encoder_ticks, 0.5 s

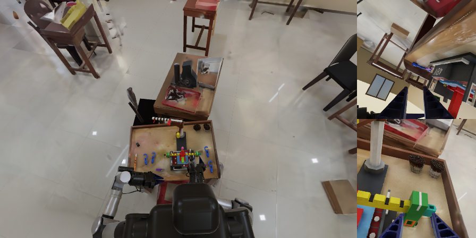R joints -18 -24 60 -125 45 88 -39, 396 -104 180, 93 -10 -36, 2 -95 32, 35. L joints -3 46 -7 -100 101 76 -35, 268 145 113, -1 -81 -59, 85 30 -43, 21. Camera 51 19 1338, 50 -1 -87, -4 -100 -2
1838,1771,2727,621,2563,3045,1601,35,2014,2575,1973,905,3192,2915,1646,21

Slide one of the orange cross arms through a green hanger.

1840,1773,2725,621,2564,3043,1598,36,1964,2614,1961,926,3147,2962,1839,20
